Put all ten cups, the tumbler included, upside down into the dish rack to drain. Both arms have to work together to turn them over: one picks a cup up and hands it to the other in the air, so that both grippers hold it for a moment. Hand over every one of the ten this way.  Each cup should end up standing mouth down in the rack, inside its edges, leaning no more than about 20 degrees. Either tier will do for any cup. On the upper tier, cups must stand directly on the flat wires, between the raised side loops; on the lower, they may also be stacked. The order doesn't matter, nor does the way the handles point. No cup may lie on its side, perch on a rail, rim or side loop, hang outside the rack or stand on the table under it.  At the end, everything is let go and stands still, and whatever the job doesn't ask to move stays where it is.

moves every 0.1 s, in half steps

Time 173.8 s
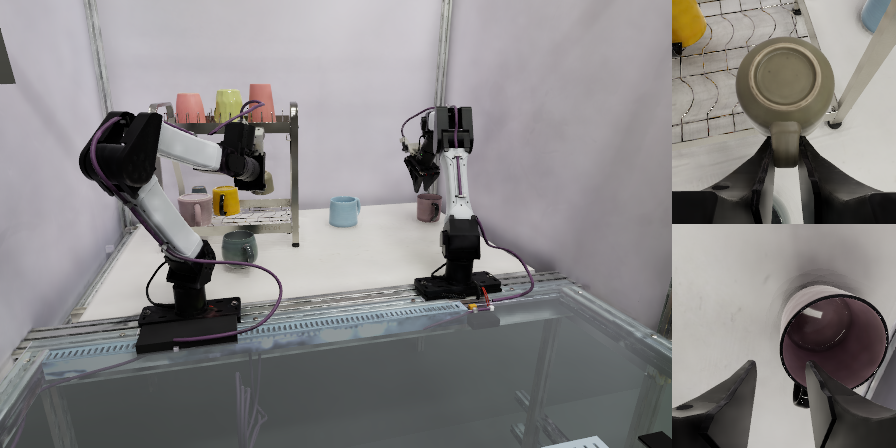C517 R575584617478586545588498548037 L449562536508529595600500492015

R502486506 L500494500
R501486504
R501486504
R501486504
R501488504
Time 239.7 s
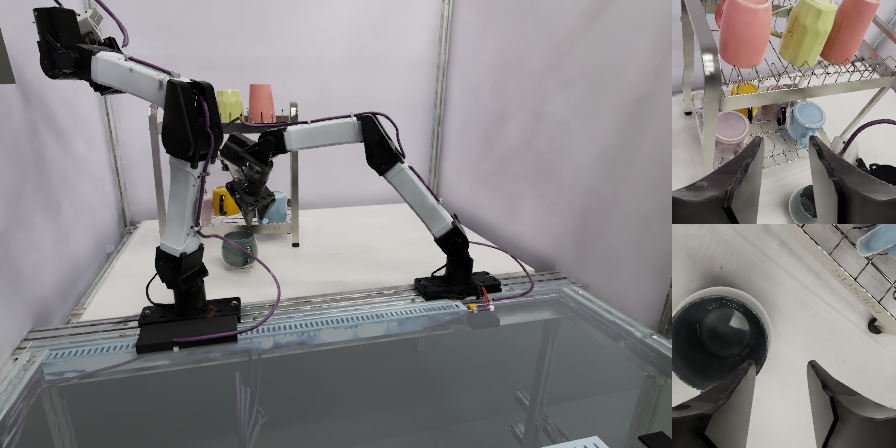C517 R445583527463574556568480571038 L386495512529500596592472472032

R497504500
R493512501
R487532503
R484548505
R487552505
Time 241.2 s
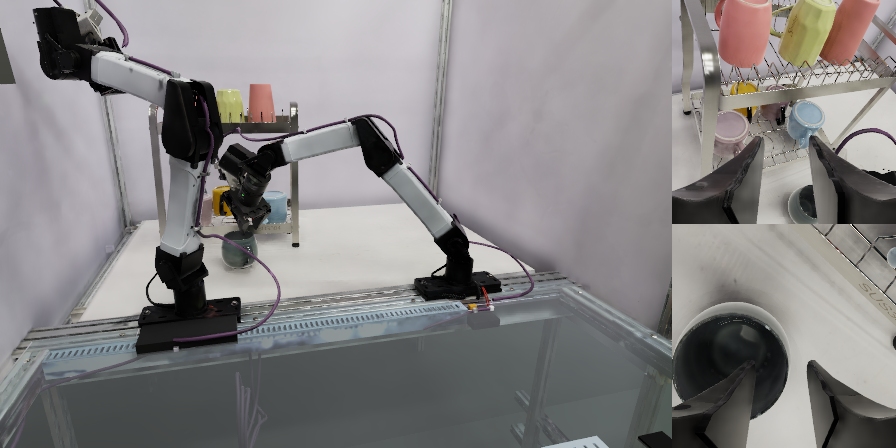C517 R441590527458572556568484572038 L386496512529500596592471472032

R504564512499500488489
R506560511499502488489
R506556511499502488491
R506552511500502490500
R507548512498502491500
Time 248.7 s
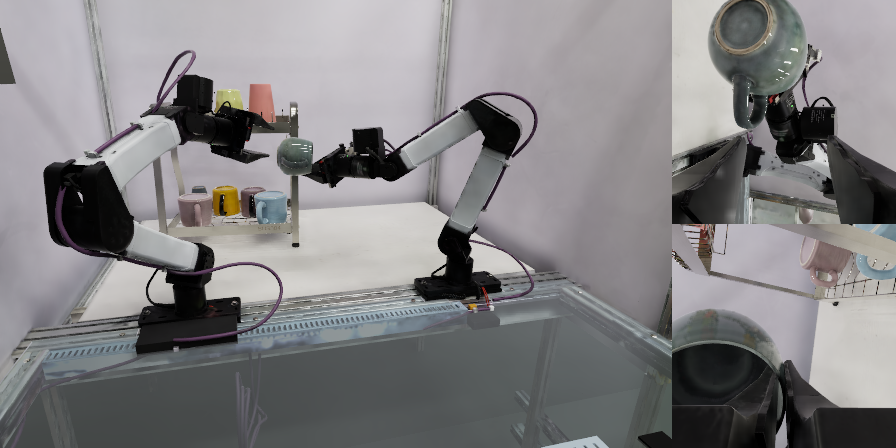C517 R480550533421506561523595520005 L462528503548521585523403510057

R507462499501500527495 L510502515501494492500
R510460500501500527495 L513502513501496492500
R510462500501502527495 L514504512501498492500
R508466501503502523495 L508504514502498493500
R504470502503500520495 L505502513503496495500
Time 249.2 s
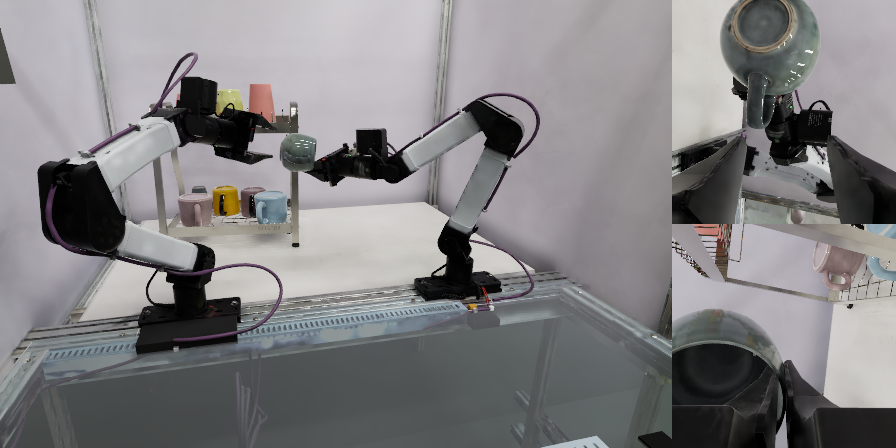C517 R482548533422502562517597518005 L464529503548521585520403512057

R503474500502500516495 L503500513505498496500
R502476499504498515495 L504500512
R502478499504498515495 L504500512
R502480499504498512495 L504502512
R499480498504498512495 L503500510
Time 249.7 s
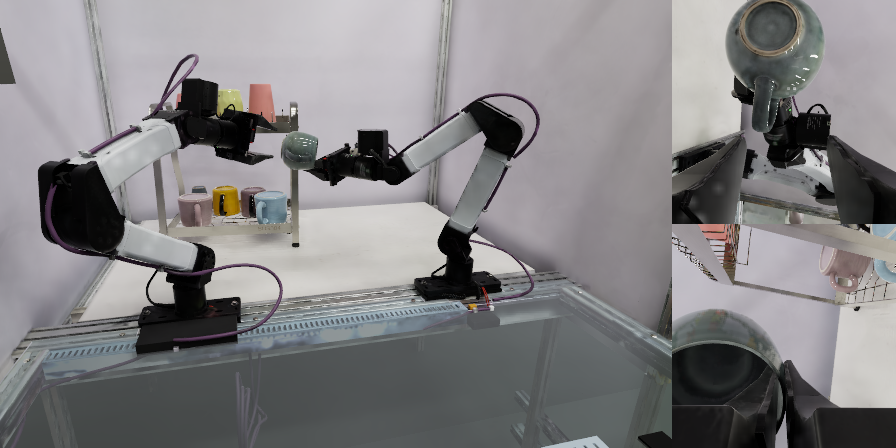C517 R482547533422499563513597518005 L464529504548520586519403511057

R499482498503498508495 L503498508
R498486497504498505495 L502496503
R497496500
R497502500 L501504502
R497504500 L501506502
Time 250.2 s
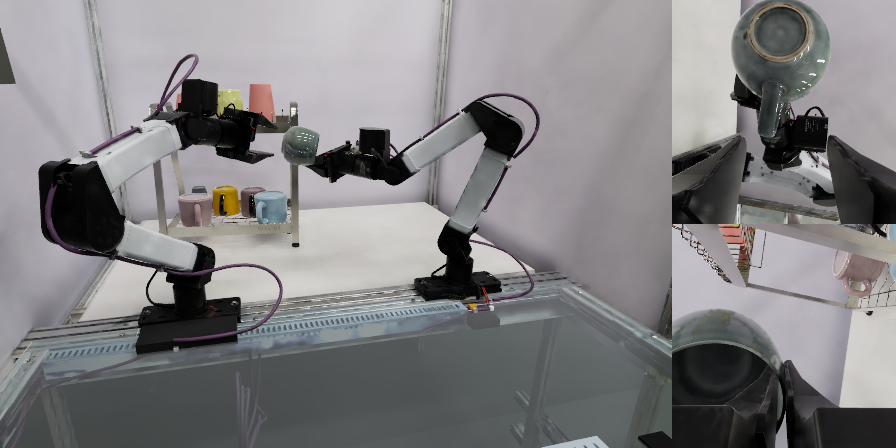C517 R482544533422495563509598520005 L464528505548517586518402509057

R497506500 L501506502
R497506500 L500504500
R497506500 L500504500
R497506500
R498506501
R498506501 L506490511512494499500
R498506501 L513478523525490496500
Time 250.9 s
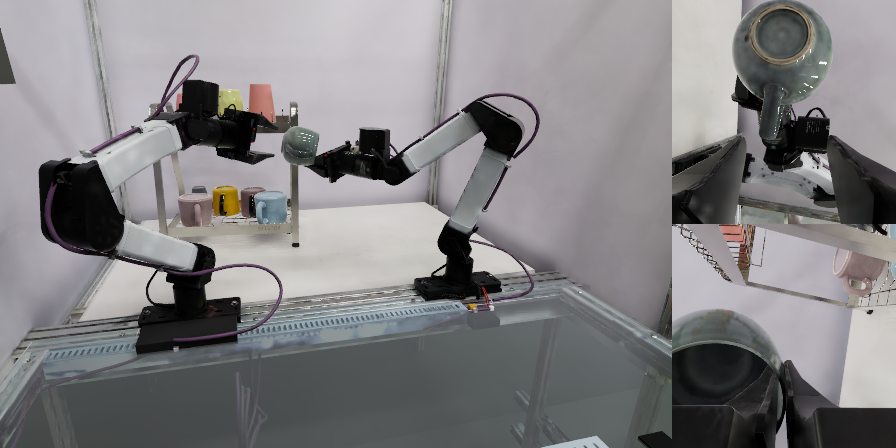C517 R482544533422495562509598520005 L465529505548517586519402509057

R498504501 L538488529532494495500
L546492530536496494500
L538490526532496495500
L529488528523496497500
L518480526519496498500
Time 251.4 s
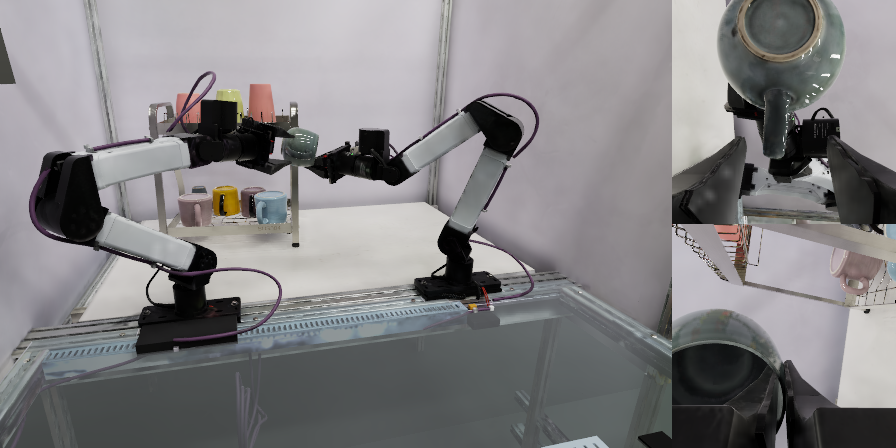C517 R482545533422496562510598519005 L474533510549507587517402498057

L519484524514500499500
L520496515511502501500
L517502512507502502500
R500496500 L512500509505502503500
R500496500 L507500509504502505500
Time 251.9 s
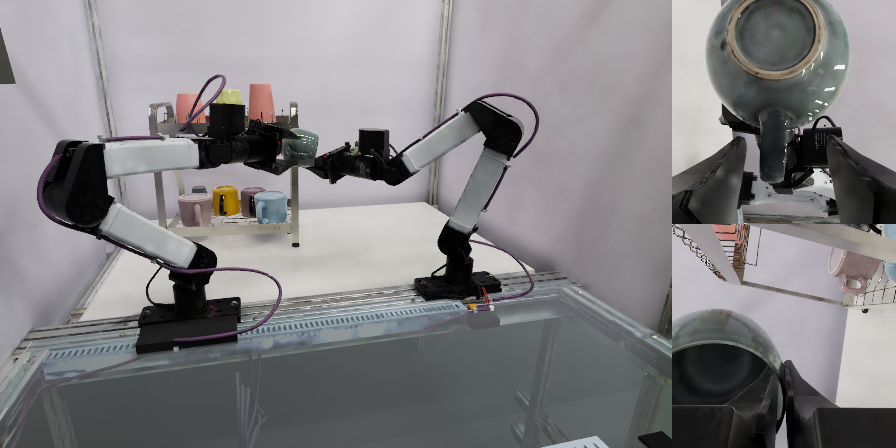C517 R482545533422496562511597519005 L478534513550506587518402497057

R500496500 L505500509
R500496500 L501498504502502503500
L500496500502502503500
R500496500 L500492497504502502486
R500496500 L499492496504502502486
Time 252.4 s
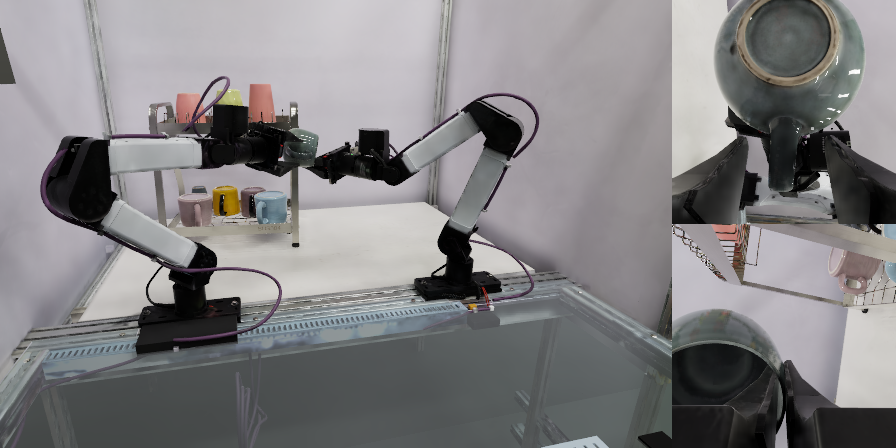C517 R482545533422496562511597519005 L478536514549508587519402499049

R500496500 L499492496504502502489
L499492496
L499492496
R500496500 L499492496
L499492496
L498492494504502502486
L498494494501502502486
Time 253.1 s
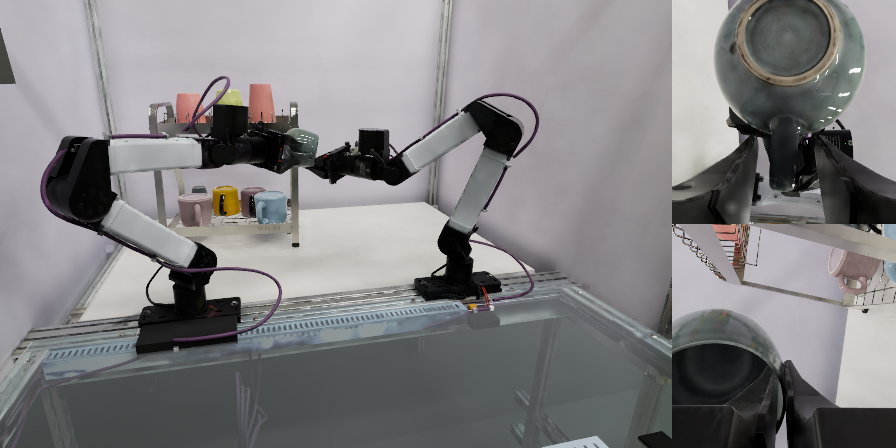C517 R482545533422496562511597520005 L478536514550508586520402498035

L498496494501500502460
L498498497500500500469
L498498497500500500480
L496496498498498497485
L499496498498500497485
L499496498498498497485
L497498500
hold
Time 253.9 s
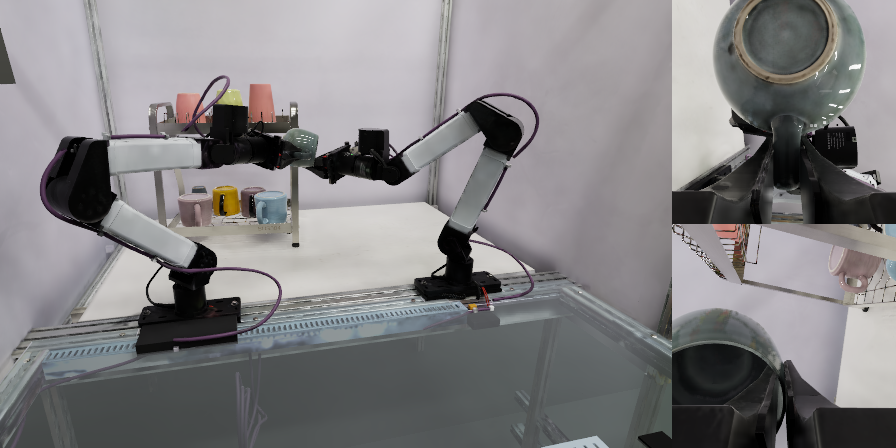C517 R482545533421496562511597520005 L478536514550508586522403496015

L496498501
L497498500
L498498501
hold
L497498502
L497498502
L497498502
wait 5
R496514495499498496509 L504478499505502493490
R491532489497494490500 L509460495511506489490
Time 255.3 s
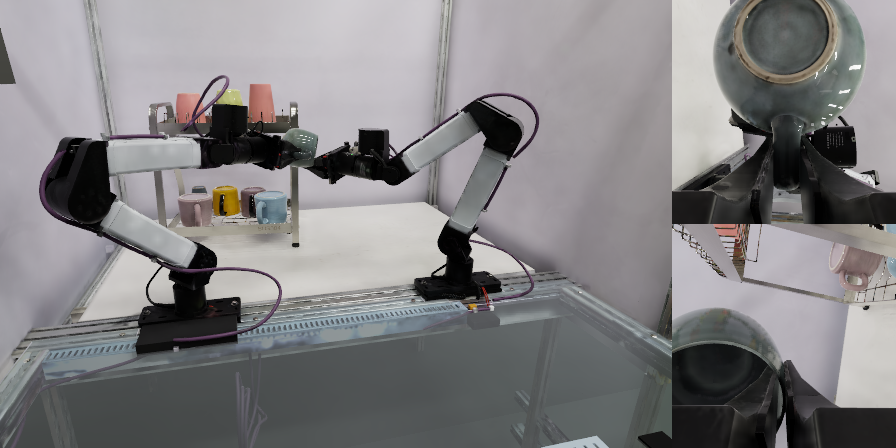C517 R482545533421496561511597520005 L478536514550509586521402498015

R488544484496492485523 L511446494516508485490
R487560480494488479522 L512432493522510486490
R499564483493490478517 L504432492525510490490
R509582483492490473500 L495432491526512495490
R534588481491490472500 L477434493530510502490
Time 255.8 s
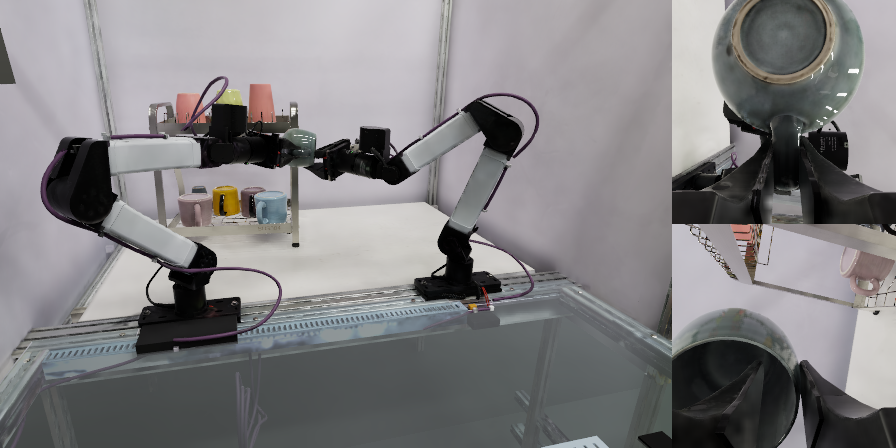C517 R482542533421492561507597521027 L477535514550509586515401502015

R555592480491490472500 L462436494532510508490
R574594480489490473500 L455446495537508522490
R578598482488490471500 L458454492540510535490
R570604483485488468508 L465464492543514548490
R565608482483488465508 L469470493543514555490
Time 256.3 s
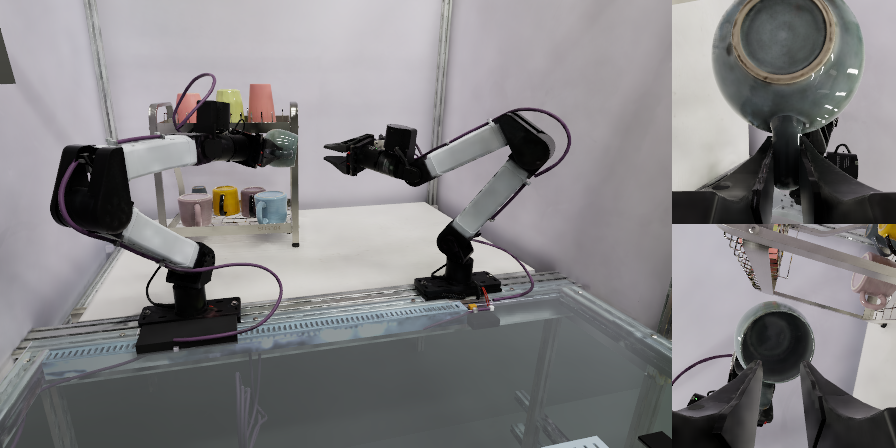C517 R498537533425483563501596526031 L465537517544513589525403502015

R558606483480486465524 L469476496545514561490
R553606484478486466519 L469480499545514564490
R549606487476486466535 L466482502545514567490
R544610488473486465522 L462482504545514567490
R540608489470486468531 L461482505544514569490
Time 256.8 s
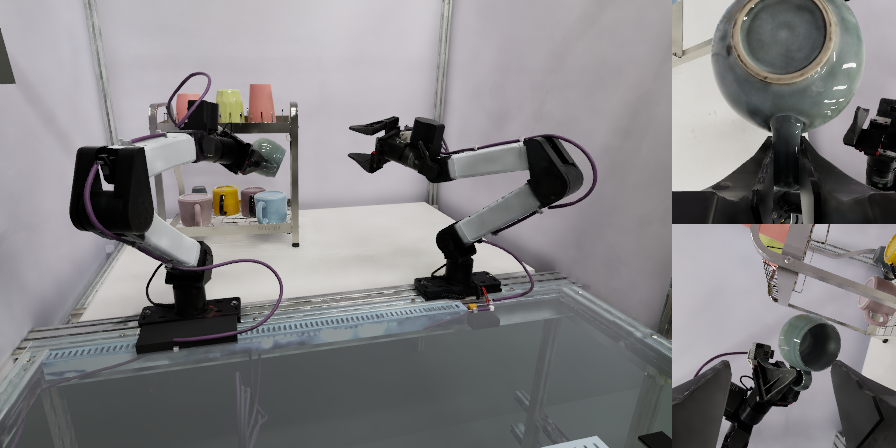C517 R515530534428476565499594533075 L455543519538522590552414499015

R537606489468484469517 L459486509543514571490
R525612490467484470513 L459490512541512572490
R518610491463482473500 L458490515540512573490
R506606488463480476500 L455494517537512573490
R497606490463482476500 L452500520535512574490
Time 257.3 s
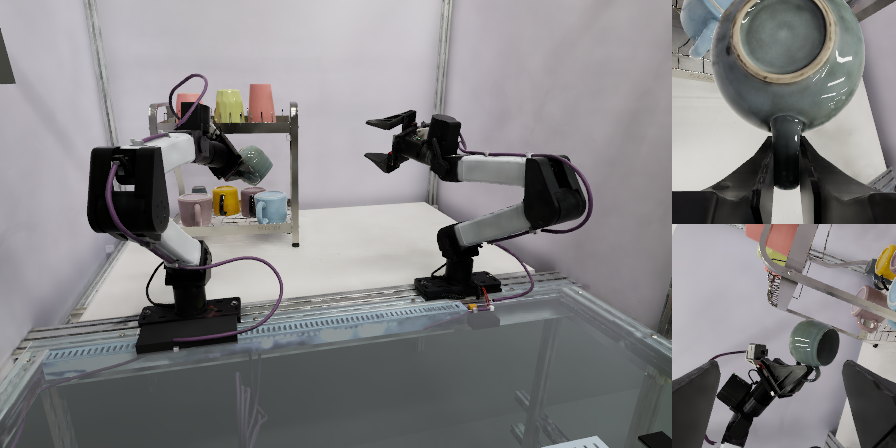C517 R524529534429477566502594535089 L444549520529528592576435496015

R488604491463482478500 L449504522535512574490
R483602491464482480500 L450508524532512574490
R482598494464484480500 L449516525531512575490
R482598496466486479500 L453518527528512572490
R483598498466488479500 L463504527528514562490
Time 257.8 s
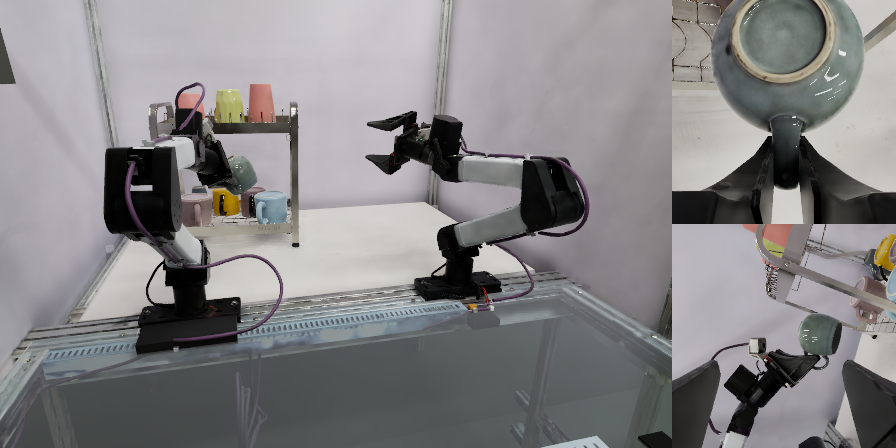C517 R524530533426478564502594534089 L434556521519533593592461495015

R484596500467490480500 L467492529530514555490
R486592501468492482500 L469482529532514551490
R490582503470494485500 L472482529533512548490
R492564503475496487500 L478478527531512547490
R495542504483498491500 L481472528533512542490
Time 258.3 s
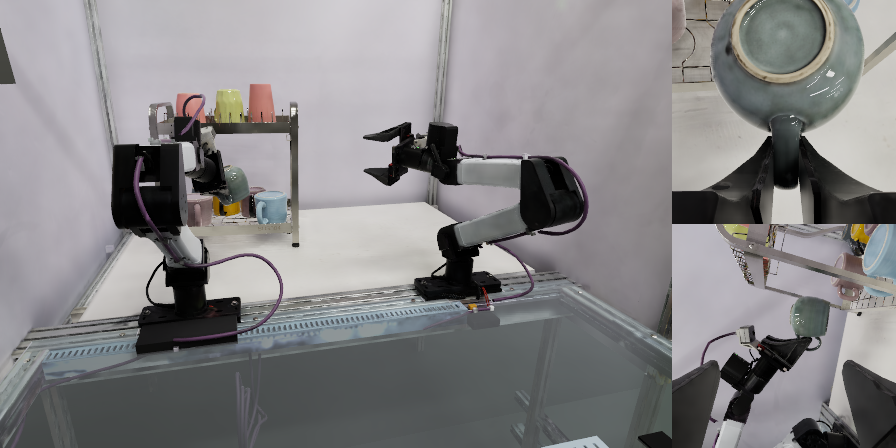C517 R522540533422490562507597524089 L429562522514536592597477495015

R500524503488500494500 L485466527531512537490
R500512503495502497500 L485466527532512534490
R501504502 L485466527530512535490
L484470528530512535490
R501494502 L483472526529512533490
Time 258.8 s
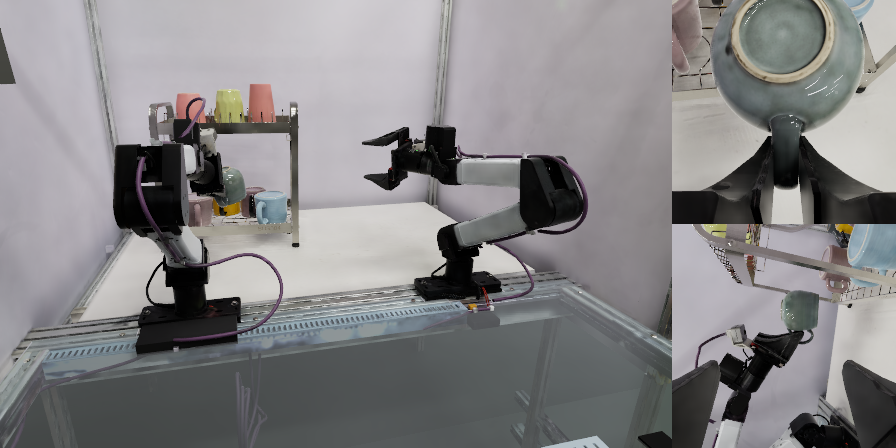C517 R522543533422495562509598519089 L426563522511536593599485494015

R500492500 L487470525528512529490
R500492500 L491464525527512527490
R501494502 L499460524527514525490
R501494502 L501460524529514523490
R503492500 L501458524529514523490
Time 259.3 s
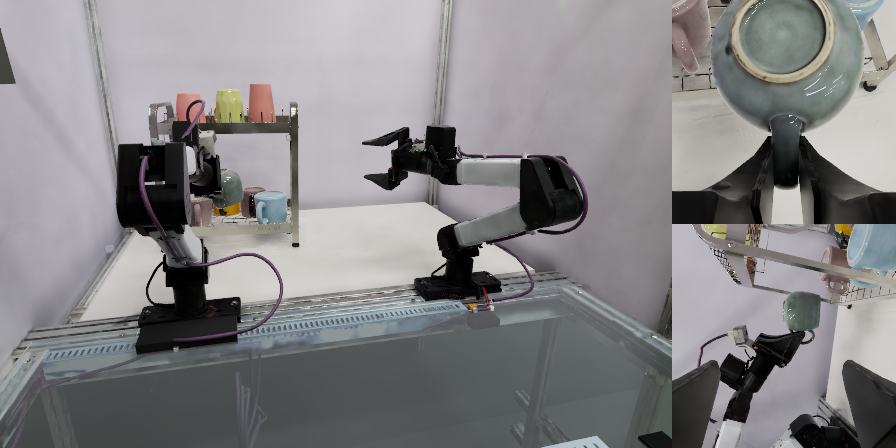C517 R522543533422495562509598519089 L425564523509536593599488495015

R503494500 L501458524527514522490
R502494499 L502460522526512520490
R502494499 L503460520524512517490
R500494500 L501464517521508514490
R500496500 L501466514517506509490
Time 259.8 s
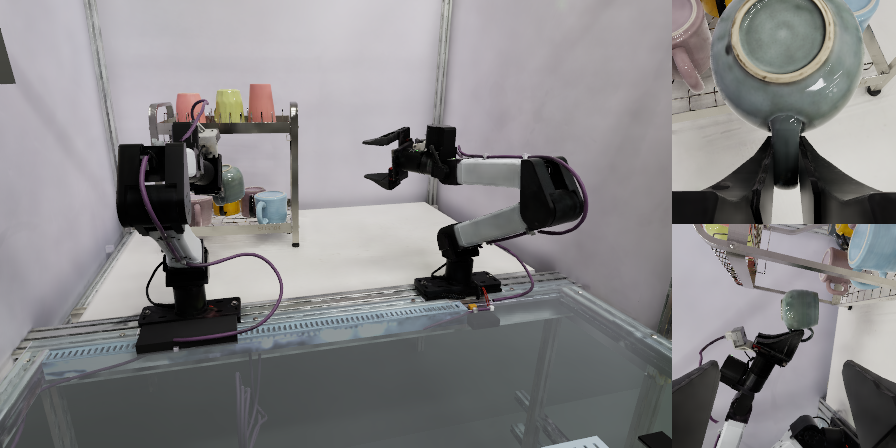C517 R522542533422495563509598519089 L425562525512530595599496489015

R500496500 L499472511515502506490
L499482508510500503490
L498490504
hold
hold
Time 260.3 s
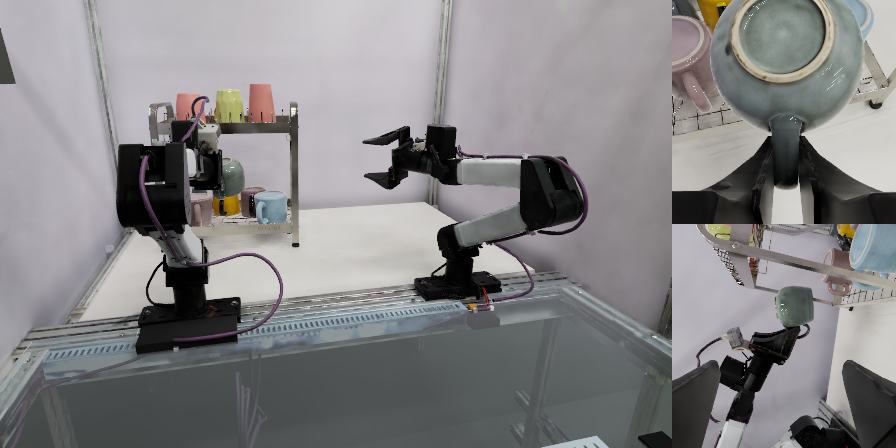C517 R522542533422494563509598520089 L425559526513525596599499487015

L499504498
L499504498
L499504498
L499504498
L499504498
L499504498
L499504498
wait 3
L499496511504502499490
L494490525511502501490
L486500547512502503490
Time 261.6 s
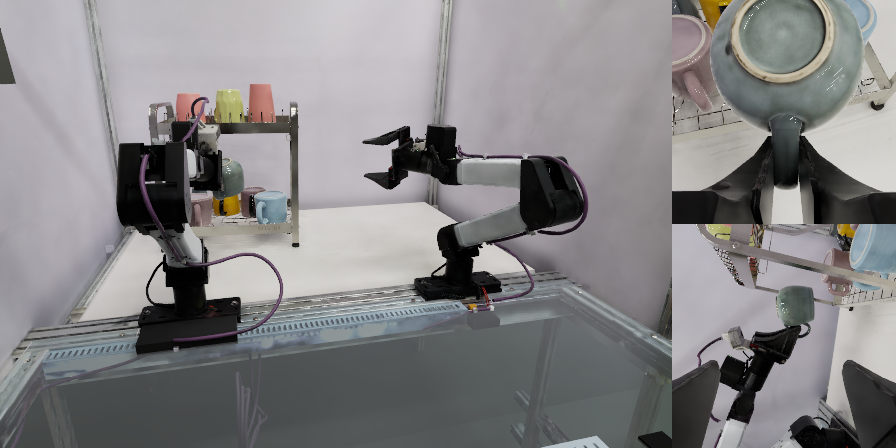C517 R522542533422494563509598520089 L424559527512524596599499488015

L478504563517504505490
L473514572515504503490
L472522575514504505490
L475516575514504505490
L478496579518504506490
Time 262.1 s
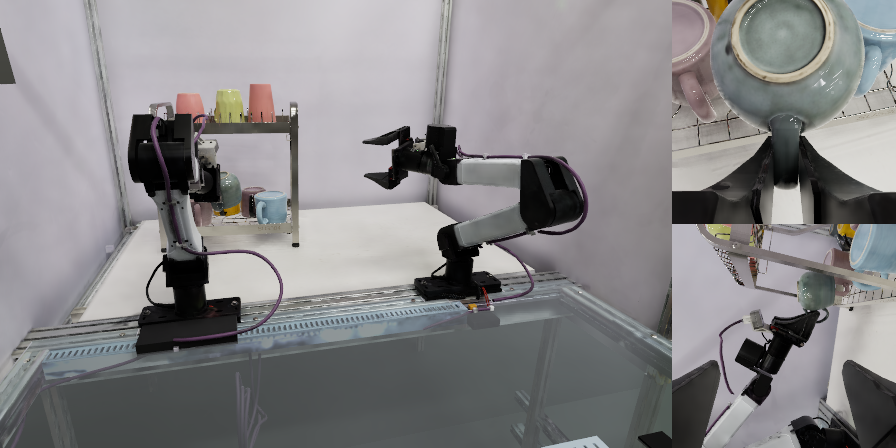C517 R522542533422494563509598520089 L419571539511528595599497490015

L485486581518504506490
L487484581518504506490
L490480581515504506490
L491476586513504507490
L492480577509502508490
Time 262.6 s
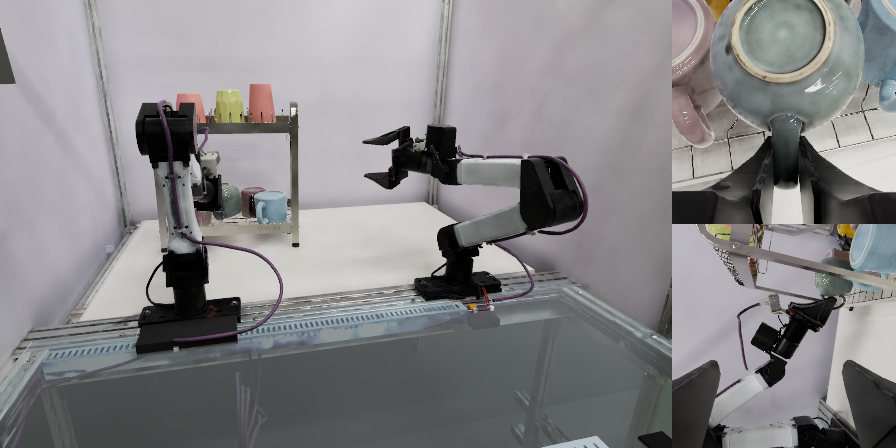C517 R522542533422494563509598520089 L417581550511532594599496490015

L497486564505502509490
L500484546505502509490
L502488534502502509490
L501490530500504510490
L501492527497504510490
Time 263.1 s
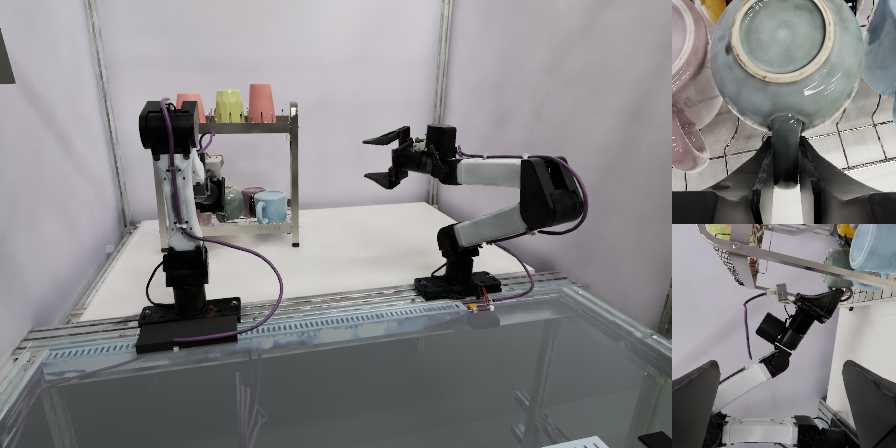C517 R522542533422494563509598520089 L417584555510536593599496491015

L503498523495504509490
L502498519493504508490
L502500519486504508490
L498500520481504508490
L498498520479504506490
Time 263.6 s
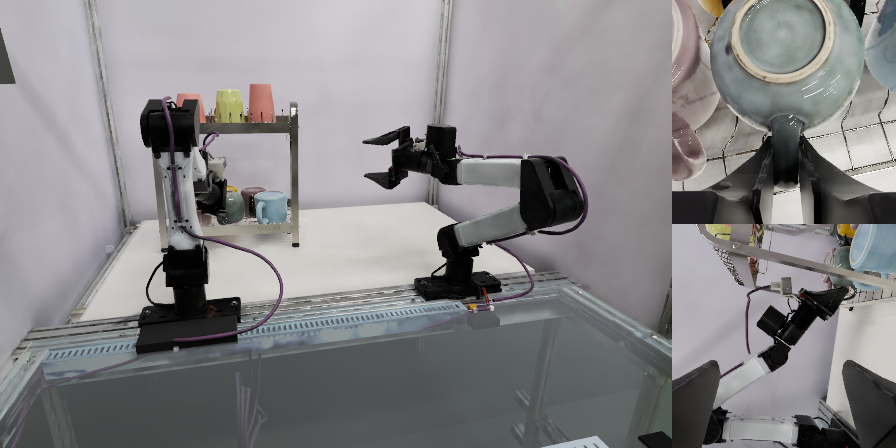C517 R522542533422494563509598520089 L417586556510544589600497491015

L497498515479506506490
L496502508477506506490
L499502506482506506490
L500498503488504504490
L502496503494504505490
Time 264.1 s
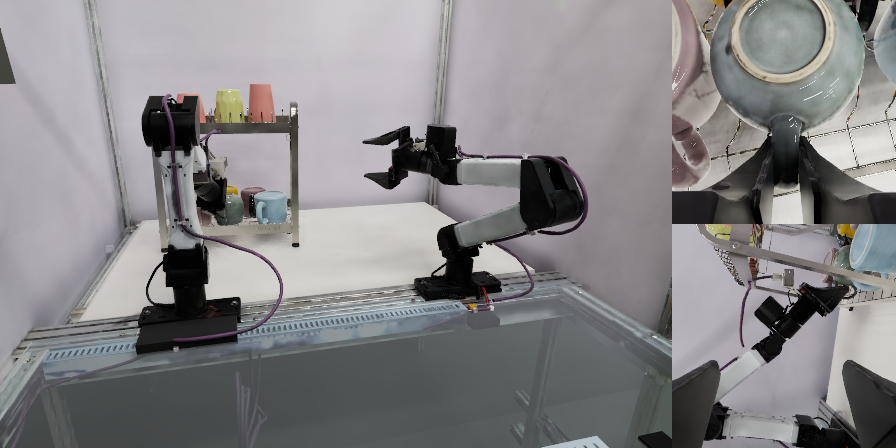C517 R522542533422494563509598520089 L416588557510553584600496491015

L502492506498504504490
L502486509501506504490
L502486509501506504490
L502486509501504504490
L503488508
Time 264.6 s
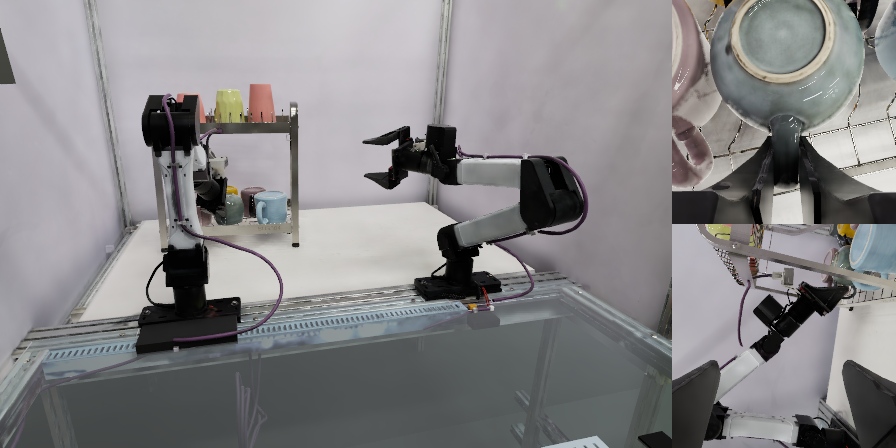C517 R522542533422494563509598520089 L416587557510554584599498490015

L504494505
hold
hold
hold
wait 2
L501512494496500498517
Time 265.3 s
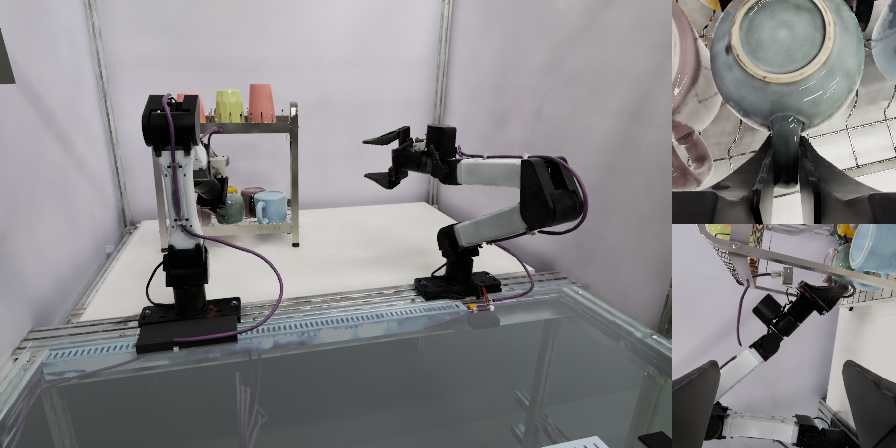C517 R522542533422494563509598520089 L416587558510554584599499489015

L501526489490500497517
L502532483488500497516
L503542478483500495500
L503542465486500495500
L503536455493500495500
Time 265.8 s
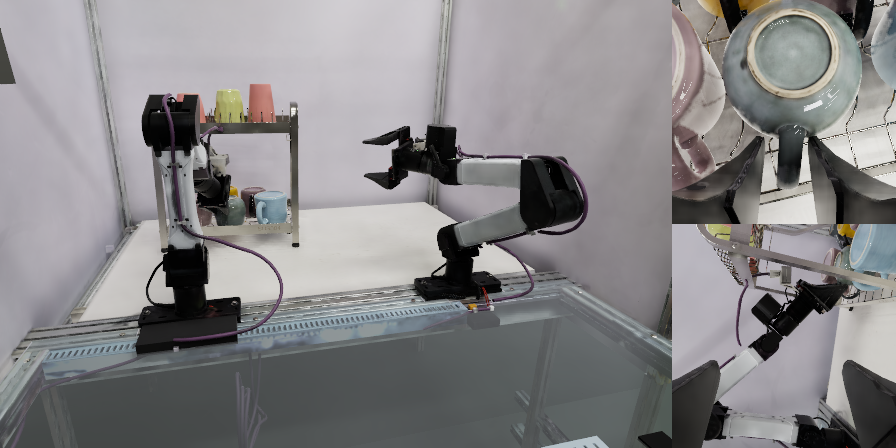C517 R522542533422494563509598520089 L416586558510552585599499489031

L504530428498500494500
L508522400502500493500
L505516409502500493500
L503500414505498493500
L506498414504498492500
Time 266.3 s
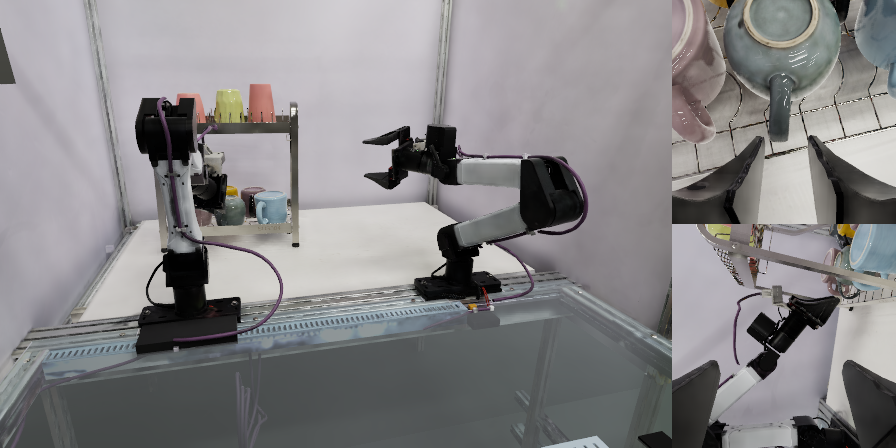C517 R522542533422494563509598520089 L417581548510544589599500488031

L509516411497498492500
L511502413507494492500
L511494417514492492500
L510518429507492489500
L508506435514488489524
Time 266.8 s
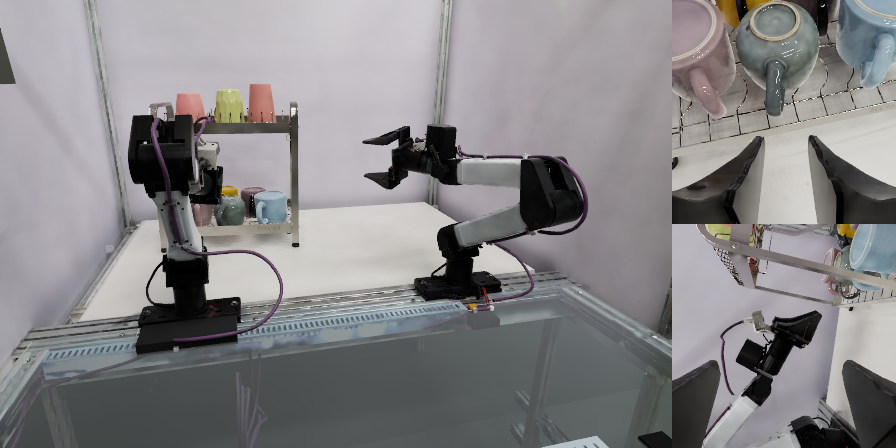C517 R522542533422494563509598520089 L418570536508527596599503490034

L506498442521486488524
L507500434526484487540
L505494438527484489535
L500502454520484490528
L498516466513486487511
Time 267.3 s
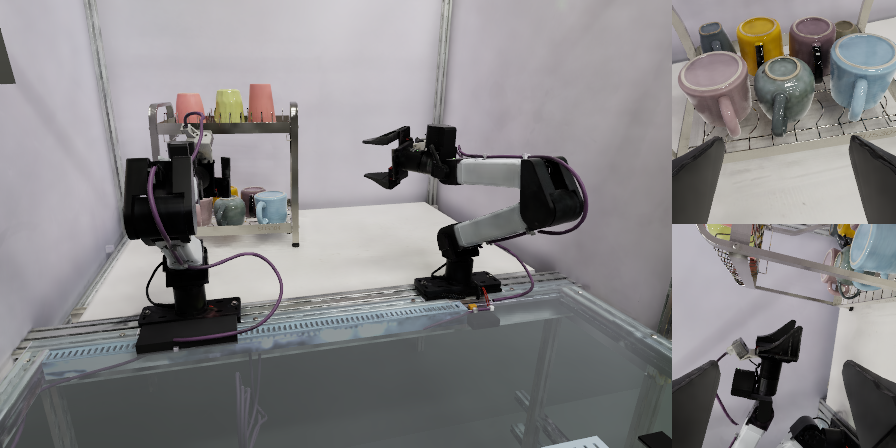C517 R522542533422494563509598520089 L420557526503499600600505497088

L497532474506488488500
L497544477500488487500
L497542480499490488500
L495544484497490490500
L493552488494492489500
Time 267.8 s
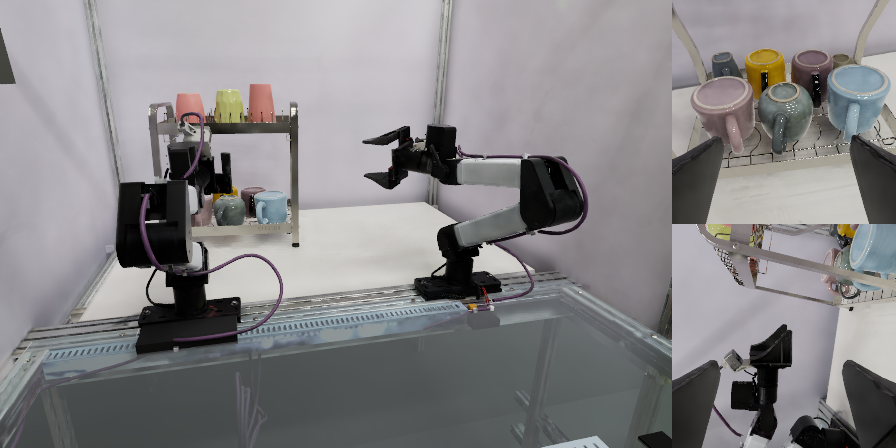C517 R522542533422494563509598520089 L421551523500487599600504501089

L493556491491492489500
L495554491491492489500
L495550491491492489500
L494554492491494489500
L492562496487494490500
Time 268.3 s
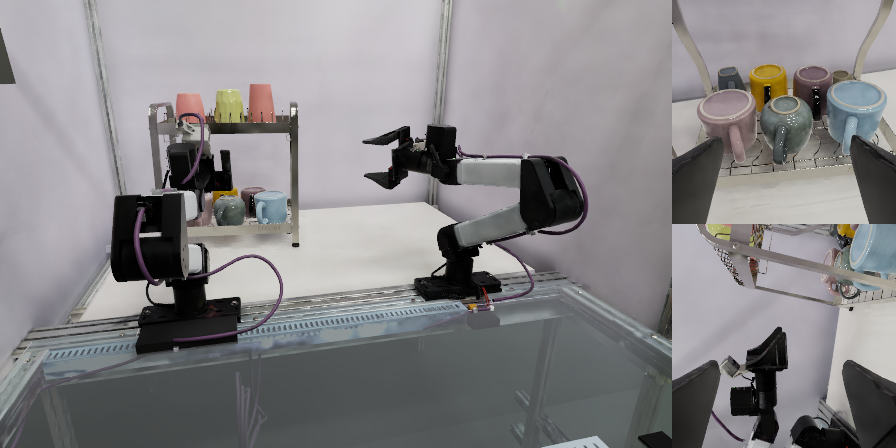C517 R522542533422494563509598520089 L421548520498480598600504503089

L490570500483494491500
L492570503481496489500
L492570503481496489500
L492570503480496490500
L492564503481496492500
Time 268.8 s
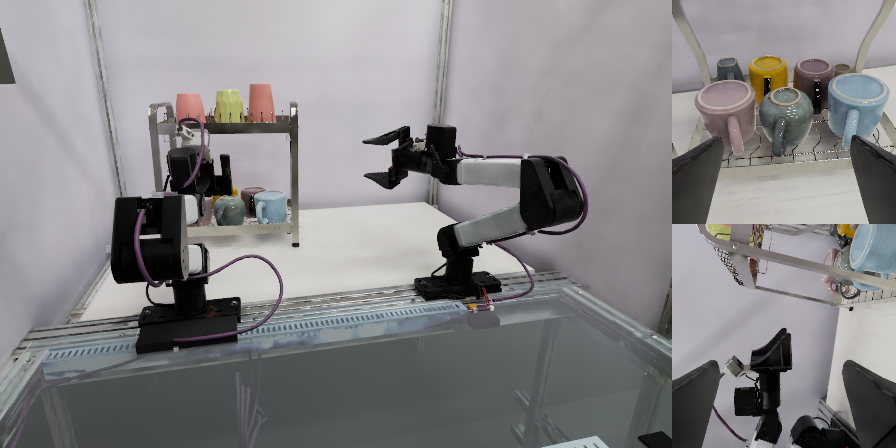C517 R522542533422494563509598520089 L421553520497483598600501504089

L494544502486496495500
L496528501490498497500
L498518501493500498500
L500510500
L503506500
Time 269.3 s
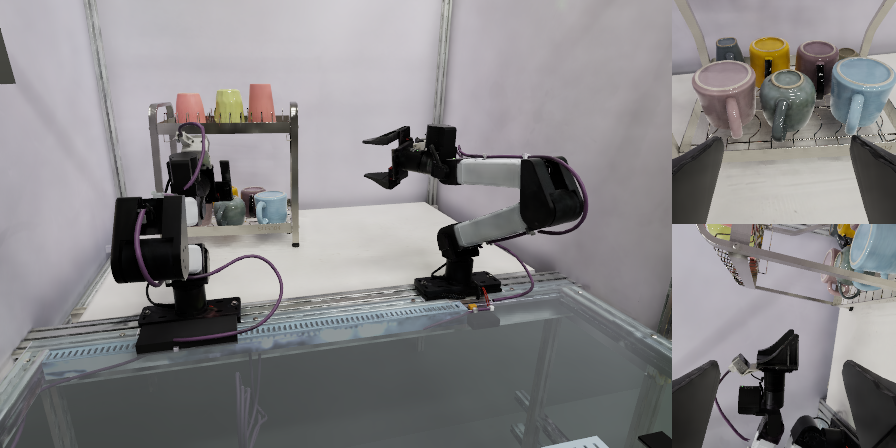C517 R522542533422494563509598520089 L420557521495488599600499505089

hold
hold
hold
hold
hold
